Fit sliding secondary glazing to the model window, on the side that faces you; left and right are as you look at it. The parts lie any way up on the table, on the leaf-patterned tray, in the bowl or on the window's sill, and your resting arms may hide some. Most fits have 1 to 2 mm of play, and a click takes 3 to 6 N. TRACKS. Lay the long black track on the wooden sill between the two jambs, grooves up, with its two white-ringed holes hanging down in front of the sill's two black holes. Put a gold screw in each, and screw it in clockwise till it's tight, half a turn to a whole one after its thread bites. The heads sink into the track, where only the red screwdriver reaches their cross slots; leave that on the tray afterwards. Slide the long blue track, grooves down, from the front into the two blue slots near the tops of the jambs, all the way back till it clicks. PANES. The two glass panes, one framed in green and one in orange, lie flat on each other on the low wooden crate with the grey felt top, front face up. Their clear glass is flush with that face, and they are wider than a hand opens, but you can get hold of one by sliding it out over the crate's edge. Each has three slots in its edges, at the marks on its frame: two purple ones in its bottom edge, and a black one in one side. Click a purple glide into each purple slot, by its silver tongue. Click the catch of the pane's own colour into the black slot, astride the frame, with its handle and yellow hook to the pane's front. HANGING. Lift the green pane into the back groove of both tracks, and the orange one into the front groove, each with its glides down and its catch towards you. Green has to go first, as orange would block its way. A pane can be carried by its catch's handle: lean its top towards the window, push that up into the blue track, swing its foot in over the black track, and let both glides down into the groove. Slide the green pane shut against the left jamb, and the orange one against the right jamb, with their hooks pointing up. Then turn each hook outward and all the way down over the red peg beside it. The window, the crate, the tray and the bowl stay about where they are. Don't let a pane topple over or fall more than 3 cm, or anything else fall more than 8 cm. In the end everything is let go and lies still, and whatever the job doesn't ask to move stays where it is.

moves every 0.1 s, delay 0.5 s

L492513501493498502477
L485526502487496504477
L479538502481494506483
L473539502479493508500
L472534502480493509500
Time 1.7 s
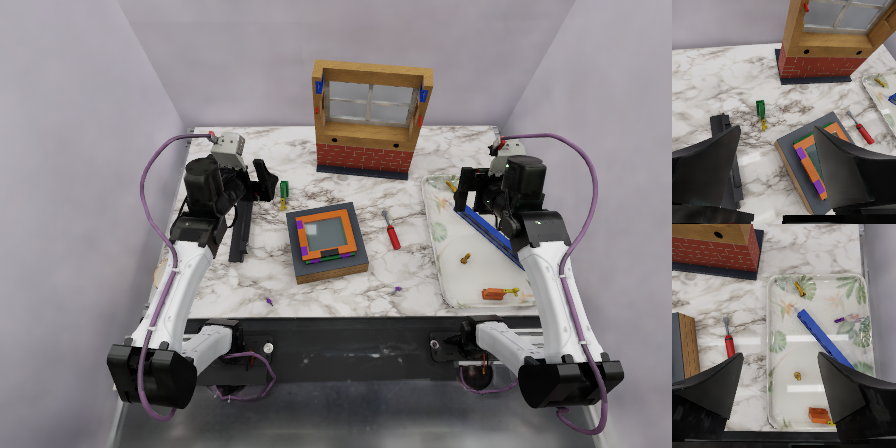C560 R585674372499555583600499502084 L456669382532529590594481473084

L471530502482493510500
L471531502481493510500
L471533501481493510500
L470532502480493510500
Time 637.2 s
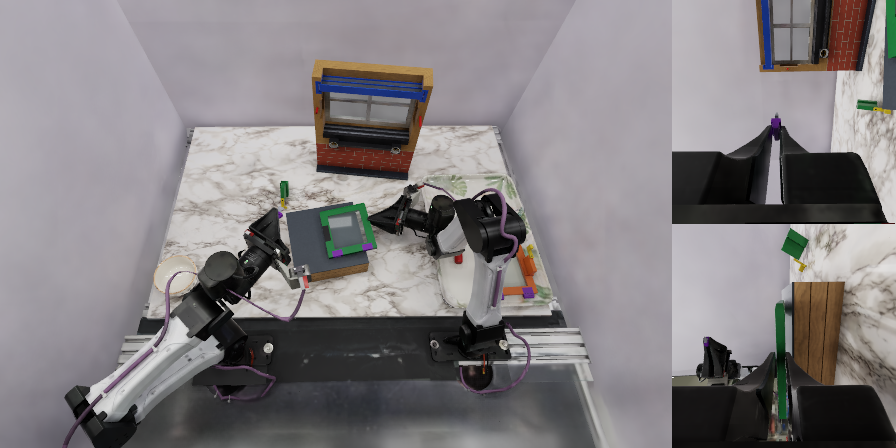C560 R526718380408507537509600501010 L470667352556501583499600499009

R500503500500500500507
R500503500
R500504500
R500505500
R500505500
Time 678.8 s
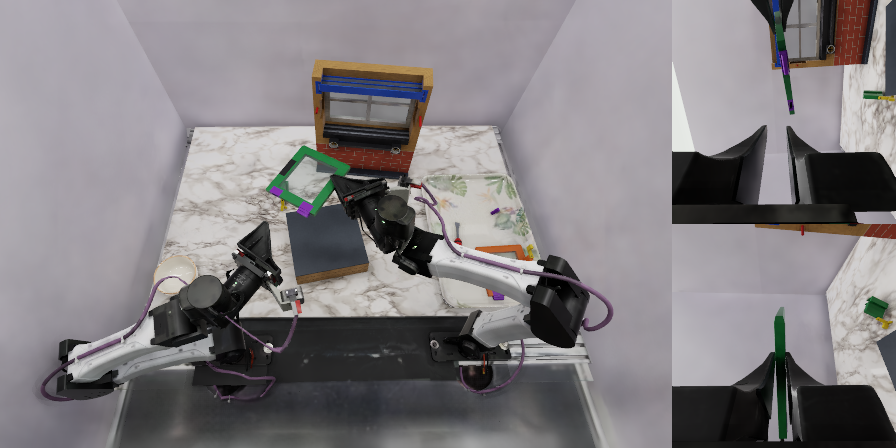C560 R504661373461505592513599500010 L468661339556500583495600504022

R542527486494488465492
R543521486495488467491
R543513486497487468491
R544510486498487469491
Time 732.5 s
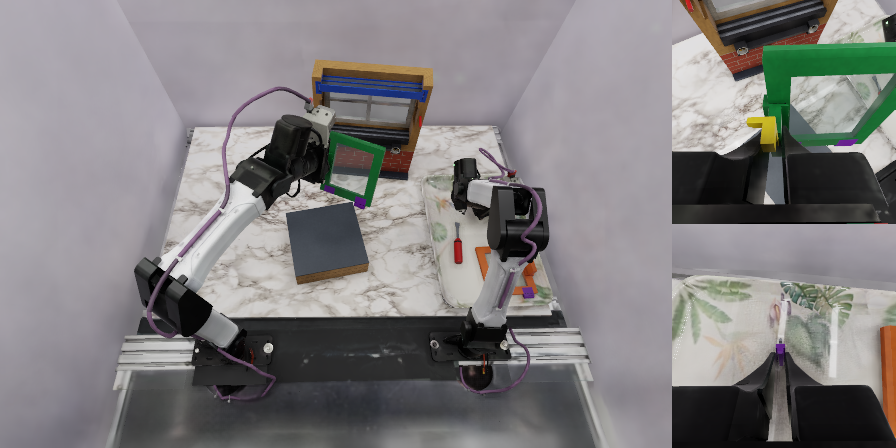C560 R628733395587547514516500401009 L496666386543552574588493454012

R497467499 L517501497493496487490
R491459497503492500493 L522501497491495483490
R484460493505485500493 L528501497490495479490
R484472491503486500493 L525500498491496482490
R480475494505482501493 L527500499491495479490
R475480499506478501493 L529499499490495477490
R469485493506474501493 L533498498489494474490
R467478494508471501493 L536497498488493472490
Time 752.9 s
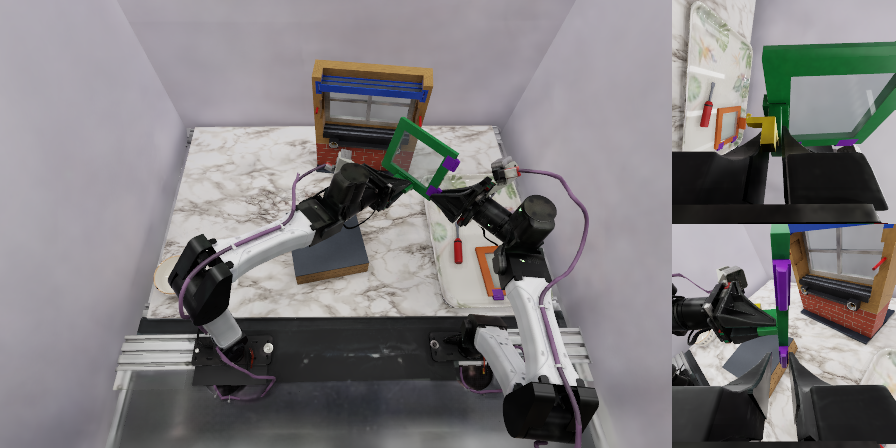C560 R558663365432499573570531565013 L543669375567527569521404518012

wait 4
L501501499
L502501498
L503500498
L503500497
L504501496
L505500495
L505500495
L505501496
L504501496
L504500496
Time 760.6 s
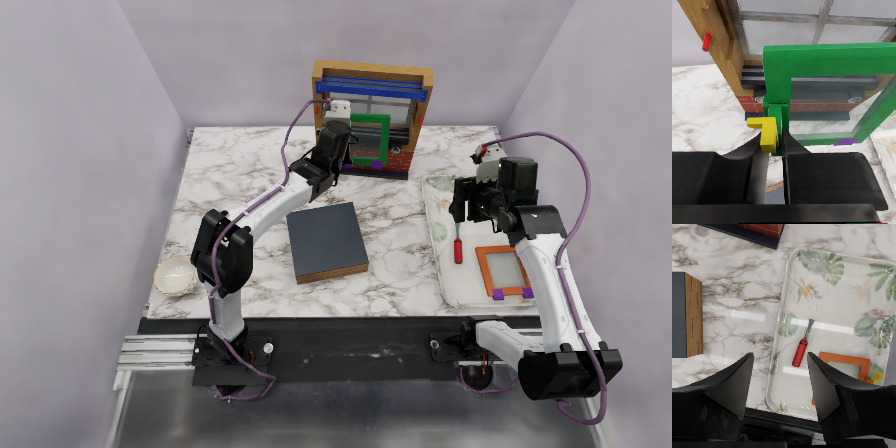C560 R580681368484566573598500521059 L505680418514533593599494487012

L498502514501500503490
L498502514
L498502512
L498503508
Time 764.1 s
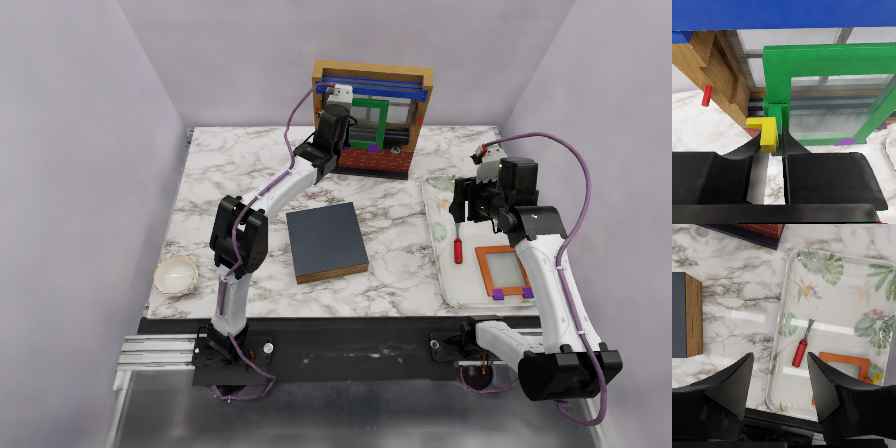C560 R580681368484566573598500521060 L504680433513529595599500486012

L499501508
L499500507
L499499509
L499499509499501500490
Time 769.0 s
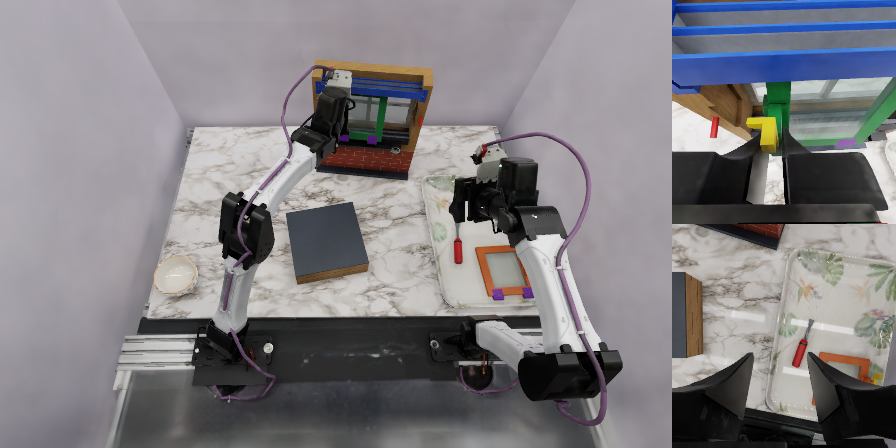C560 R580681368484566573598500521060 L504677439515533593599500484012

L502491503504500498490
L501492503503500498490
L501492503503500498490
L501492502503500498490
L502492502503500498490
L501492502503500498490
L501493502503500498490
L501493502
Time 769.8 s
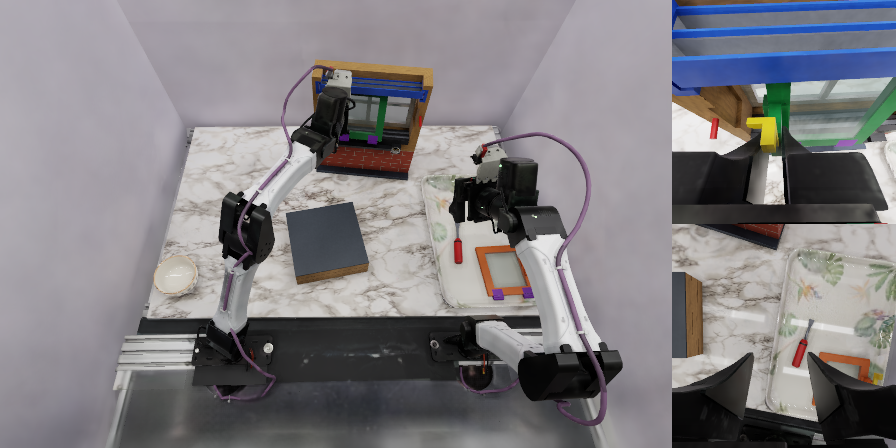C560 R580681368484566573598500521060 L504676439515532593599500484012

L501493501
R500500500500500500486 L501497500502499499490
R500500500500500500486 L501502500
R500500500500500500489 L500506498
L498510497
L496511488499498500490
L494511478496498501490
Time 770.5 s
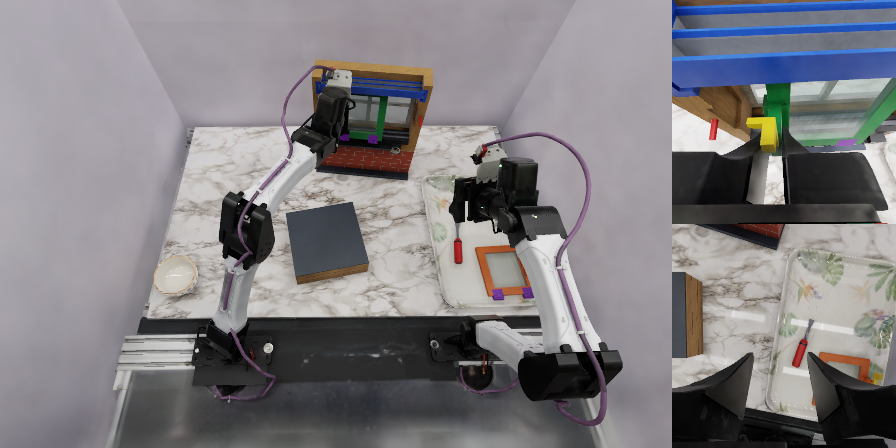C560 R580681368484566573598500521058 L504676440515532594599499484012

R491495510503499493500 L492511470495498502490
R482491521506498486500 L491511464494498502490
R474487530509497479500 L490511460493498502490
R474480537512498476500 L490512458493498502490
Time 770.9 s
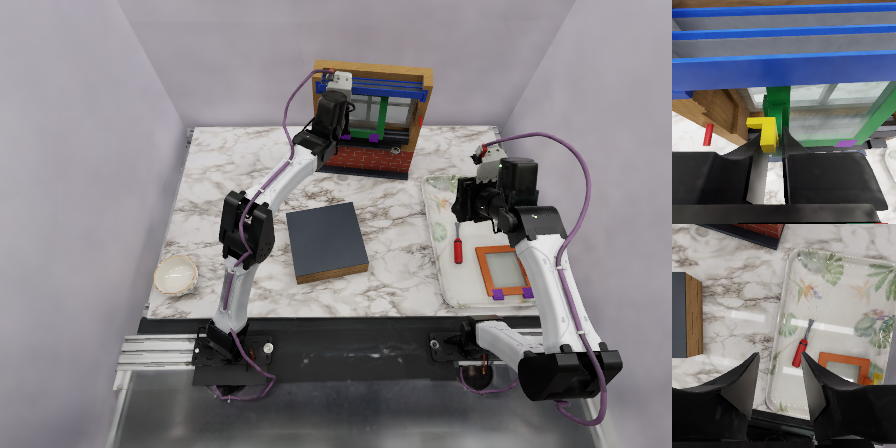C560 R580681368484566573598500521046 L505677441516527595599499484012

R481474539515501476500 L488514453492497502490
R486470539517502476500 L485518448490497503490
R493473531515503481500 L485523456489496504490
R494474528514503483500 L474527461488496505490
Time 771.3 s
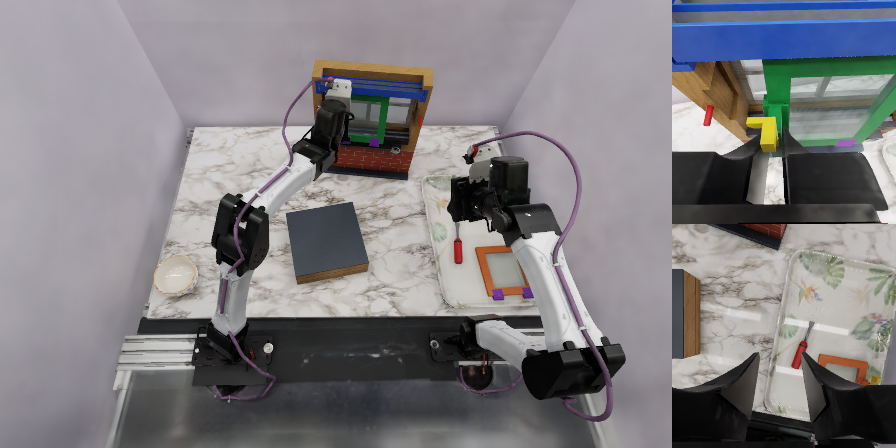C560 R575682369485567573597495525046 L505678435517525595599498483012

R493475525513503484500 L464531465488496505490
R489474527513501483500 L454538462487496506490
R491477521511501487500 L460536470487496506490
R492478521510501487500 L458531474489497505490
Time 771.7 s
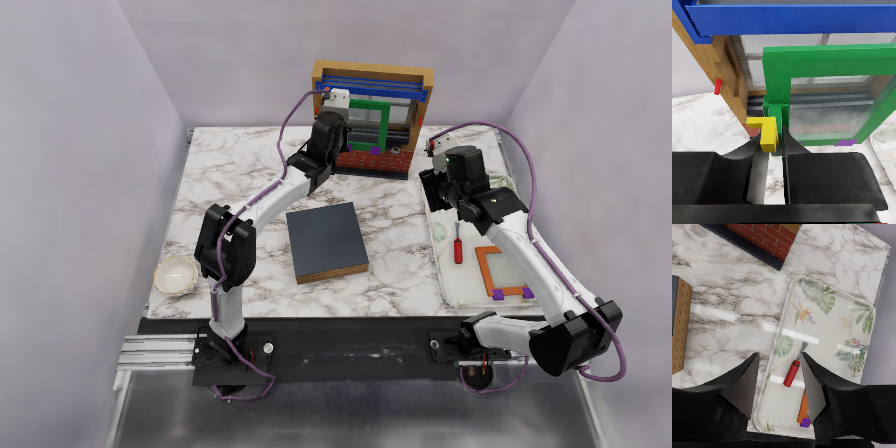C560 R565680379493563577591472531046 L504674423518523596598497482012

R491477520510502486500 L458531475489498505490
R486475523511501485500 L453539469487498506490
R487479519510501487500 L459538472487499507490
R489479519510501487500 L461536472488500507490
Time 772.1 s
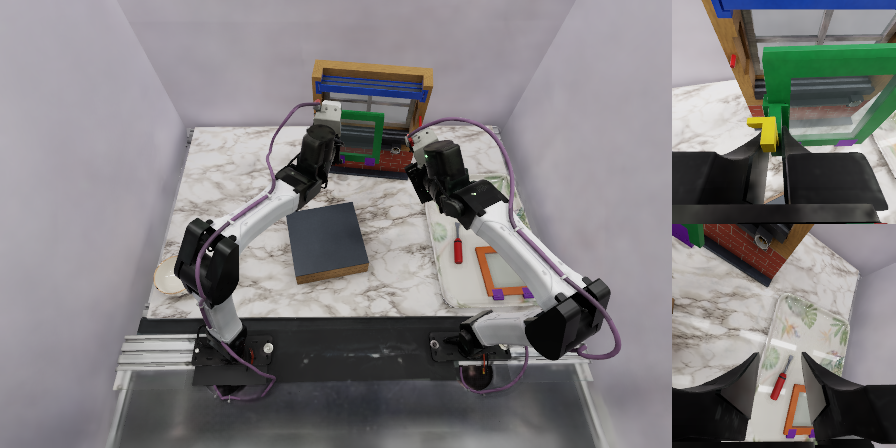C560 R561678385501557582585457529046 L498674414518523596598496483012

R490477520511501487500 L461537472488500507490
R486474523512500486500 L456542468486501507490
R488477519510500488500 L462541473486500508490
R487477518510500487500 L462540472486501507490
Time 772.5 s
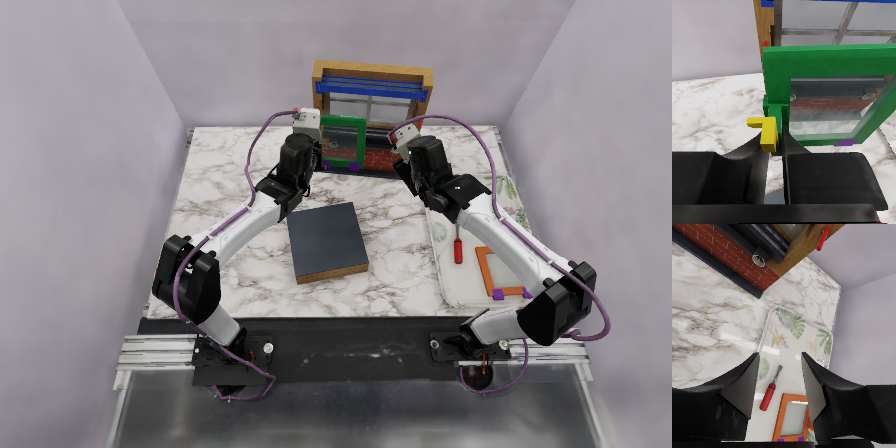C560 R556676390505552585578445529046 L487673408515522596599495485012

R487476518510501487500 L463543470485501507490
R483474521511500486500 L458549466484502508490
R486477517510501488500 L464548471484501508490
R487478517510501488500 L465547470483502507490
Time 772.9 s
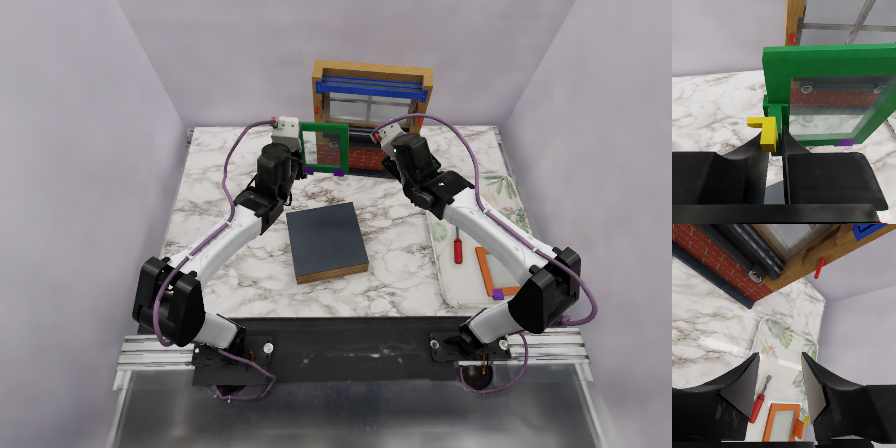C560 R552674396509546589570434527046 L476673402514520597599495487012

R487477517510501487500 L466550469482503507490
R483474520511500486500 L461555466481503507490
R485477516510500489500 L467555469480502506490
R485478516510500488500 L470555469480503505490
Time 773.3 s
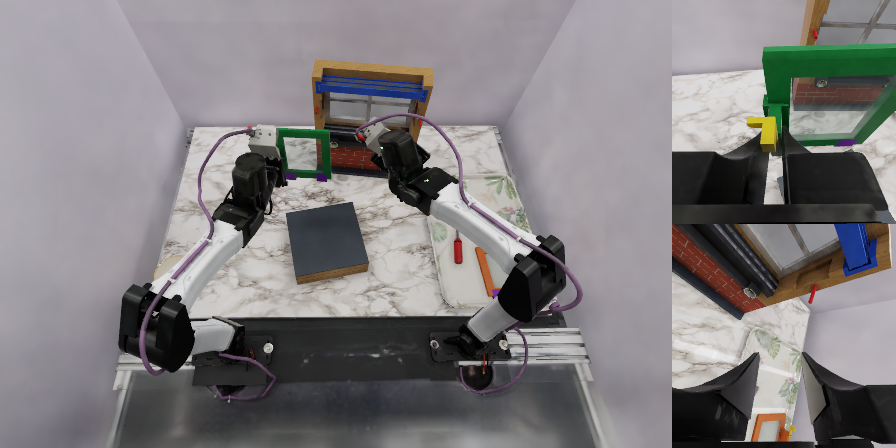C560 R547671401511539591560424525046 L464672396513518597599495487012

R485476516510500488500 L471557468479504504490
R482474519511500487500 L465561464478503504490
R484477515509500489500 L472559468477503503490
R480476518510500486500 L488557475478504502490
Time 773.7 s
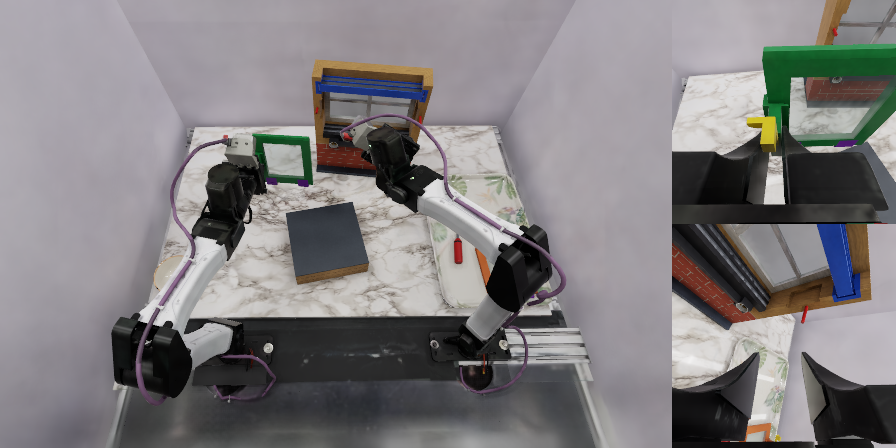C560 R543669407513532594550416522046 L452671391512515598599497488012

R476473522512499482500 L502557483477505501490
R470470528514498479500 L506559486477505500490
R468472529514497478500 L503558487477503500490
R477475520511499483500 L502557487478502499490
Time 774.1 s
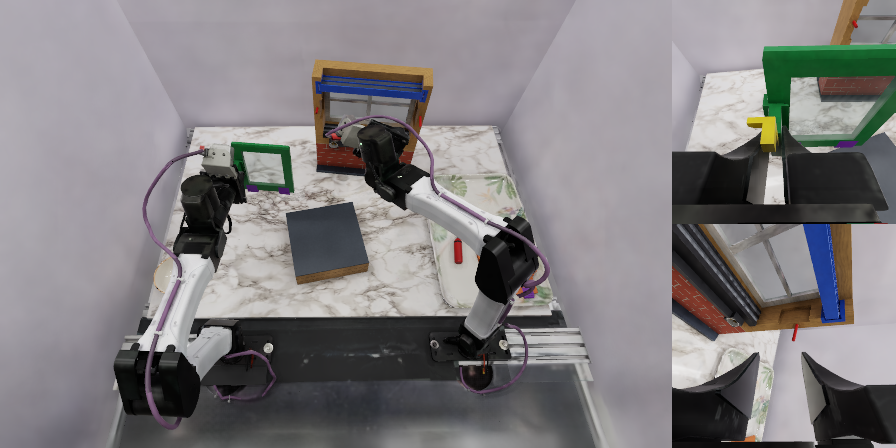C560 R538667412513525596538409518046 L441671385510514598599500490012

R483473518511500487500 L501557487478501499490
R487472517510500490500 L500554488478501499490
R488472518509500491500 L499545489481500499490
R490479516507500493500 L499532491485500499490
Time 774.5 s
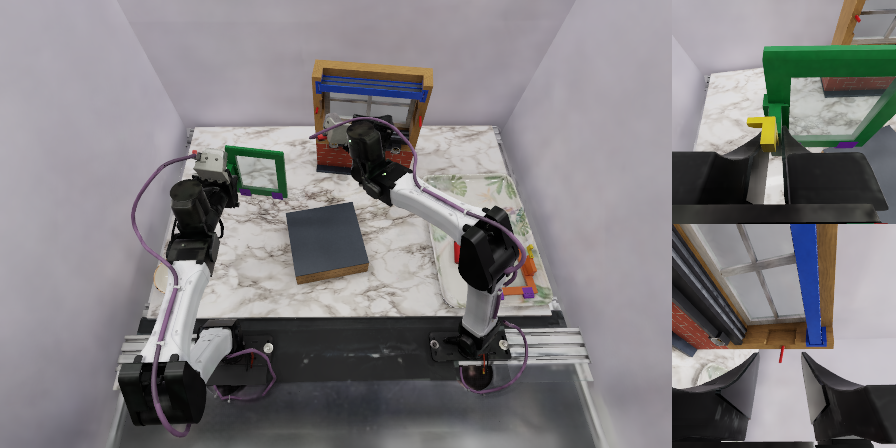C560 R531664420512515598521403512046 L439671383512515598599502487012

R494486514505500495500 L499522491490499500490
R497489512504500497500 L500515493493500500490
R499490512503500499500 L500510495495500500490
R501490512 L500506497497500500490
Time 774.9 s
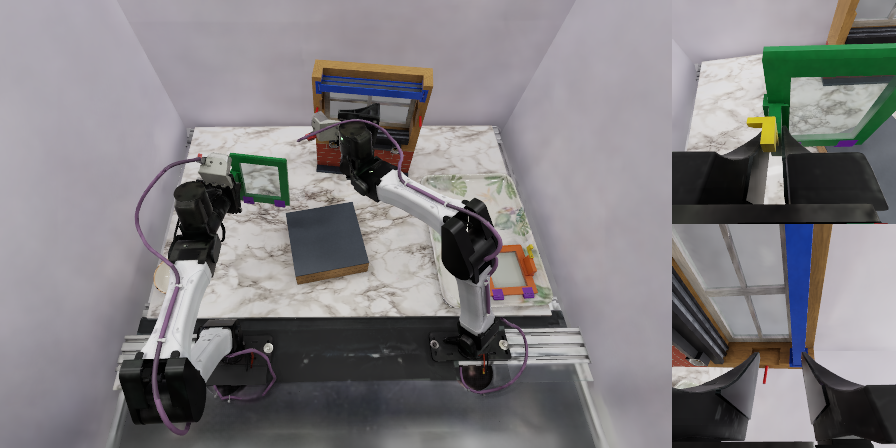C560 R525661427511505599506400504046 L440678382514523596599501485012

R501490511 L500502498
R500492511
R500494510 L500498500
R499496508 L500497501
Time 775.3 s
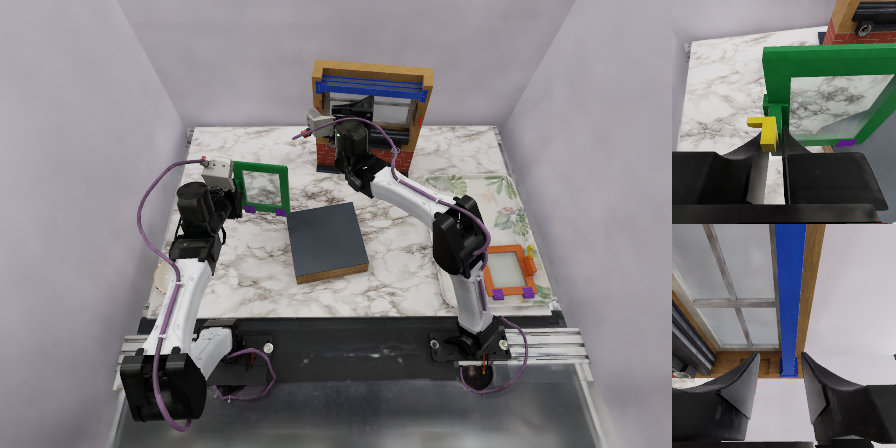C560 R522659430511501599500400501046 L440684380514531594599499485012

R499498505 L500497501
R499499503 L500497501
R498498502 L500497501
R499498502 L500497501
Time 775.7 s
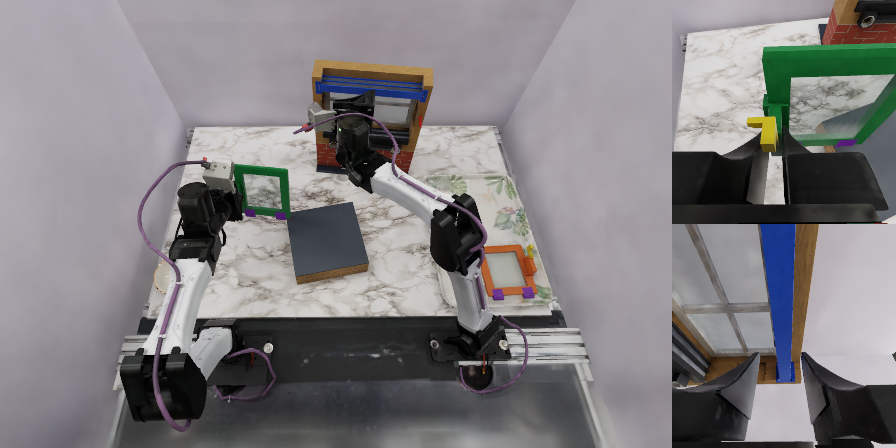C560 R523657433511499599501400499046 L440686379514534593599499485012

R499498502 L500497501
R499499501 L500497501
L500497501
L500498501
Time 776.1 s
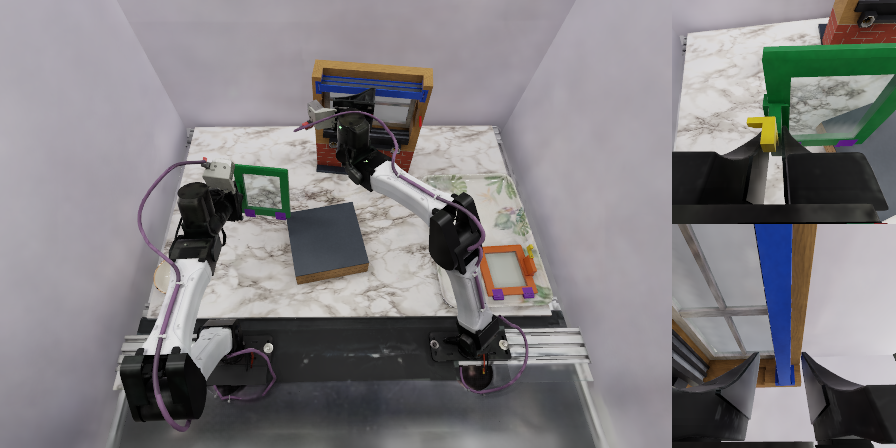C560 R523657435511499599501400499046 L440686379514534593599499485012

L500498501
L500498501
L500498501
L500498501
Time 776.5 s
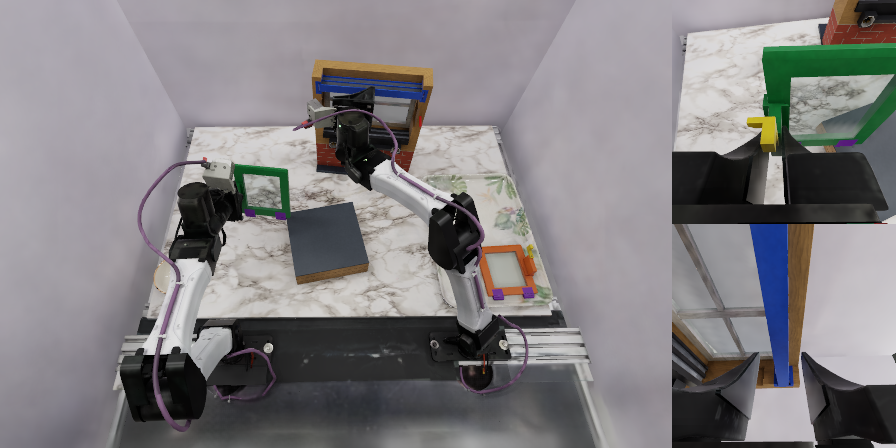C560 R523656435511499599501400499046 L440686379514534593599499485012

hold
hold
hold
hold
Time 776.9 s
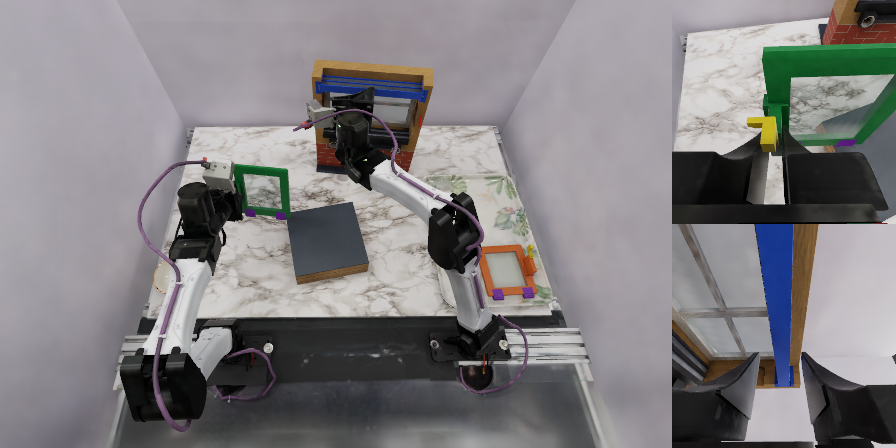C560 R523657435511499599500400499046 L440686379514534593599499485012

hold
R500498503
R500498506
R501499507
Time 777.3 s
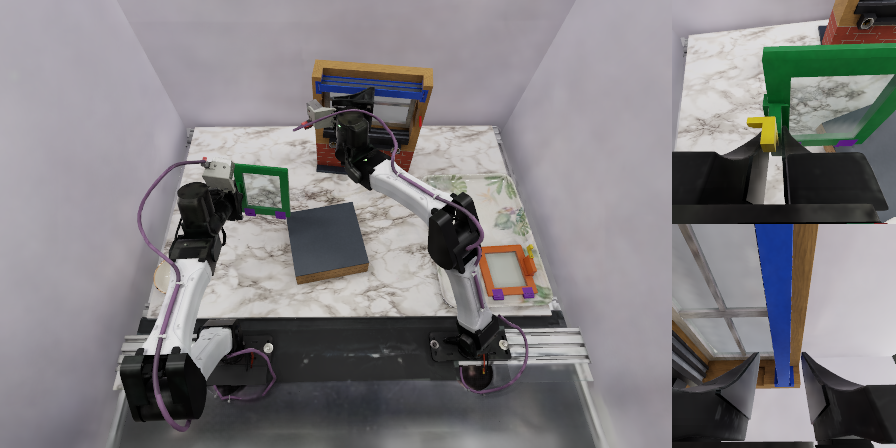C560 R523657435511499599500400499046 L440685379514533593599499485012

R502502509
R503504510
R502504510
R501504510
R500503510
R500503509
R500503509
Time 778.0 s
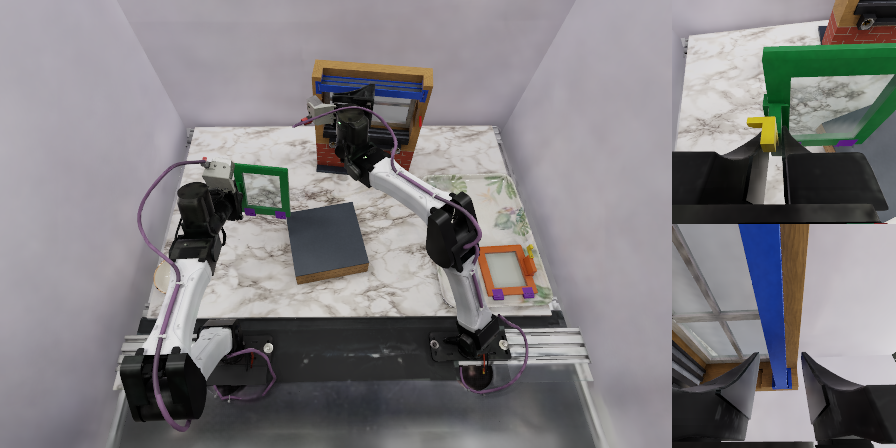C560 R523655437511498599502400498046 L440685379514533593599499485012

R501503509
R501503509
R501503510
R501504510
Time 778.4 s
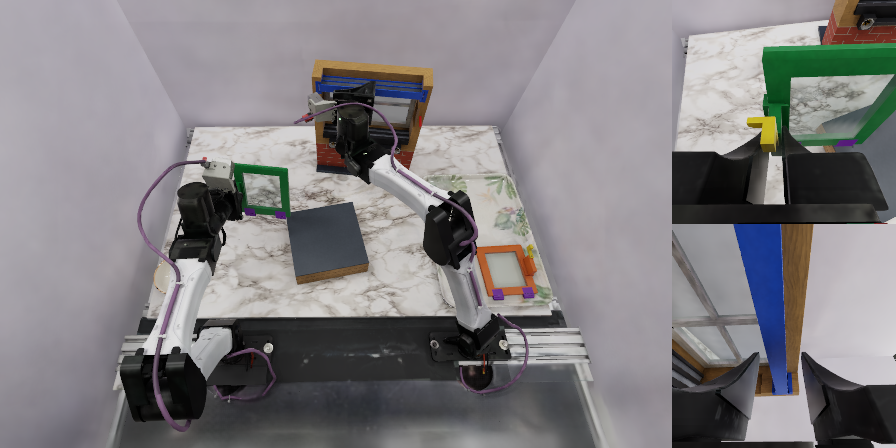C560 R523655440512498599501400498046 L440685379514533593599499485012

R501504509
R500504506
R500504504
R499503502
